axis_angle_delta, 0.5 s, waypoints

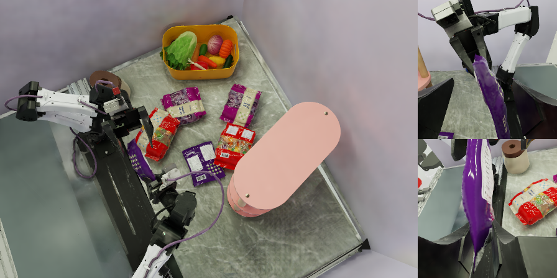R 140 -27 319, -21 97 -12, 93 17 -32, 21. L 147 59 372, -9 -95 30, -100 9 -2, 84. Camera 220 -285 1372, 13 26 -96, 90 -45 0

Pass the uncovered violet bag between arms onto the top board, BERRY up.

right position: 1.1 -0.1 0.8; rotation: -0.19 0.17 -0.97 4.2; gripper: 0.0
left position: -2.6 6.3 2.8; rotation: 0.05 0.08 1.00 13.8; gripper: 8.5
